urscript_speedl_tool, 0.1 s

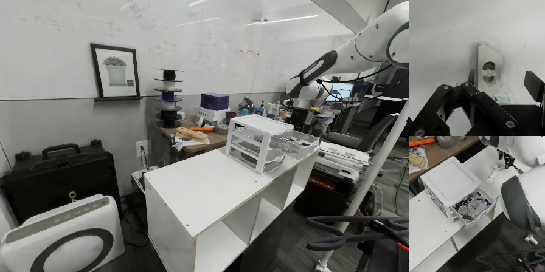R 518 319 843, 2 100 -2, 34 -2 -94, 66. Camera 363, 3 38 92, 100 -8 0

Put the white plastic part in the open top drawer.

speedl(in_tool([0.004, 0.002, -0.003, 0.00, 0.00, 0.00]), a=5)
rq_move(54)
